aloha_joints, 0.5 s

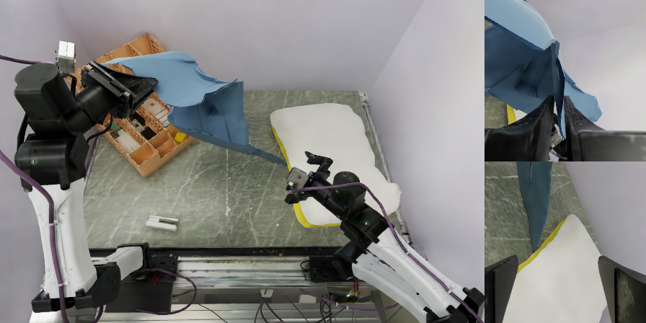R joints 36 35 28 -7 -1 -50, 244 -155 231, 77 59 -24, 53 -40 74, 91. L joints 4 65 105 -48 31 -62, 262 210 531, 88 -46 -11, -10 -40 91, 14. Camera -182 40 963, 52 -3 -85, -1 -100 4
[0.073, 1.138, 1.834, -0.831, 0.540, -1.082, 0.15, 0.633, 0.613, 0.483, -0.115, -0.013, -0.872, 1.00]

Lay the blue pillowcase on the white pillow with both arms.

[0.073, 1.138, 1.834, -0.831, 0.540, -1.082, 0.00, 0.267, 0.959, 0.657, -0.139, -0.833, -0.906, 0.93]
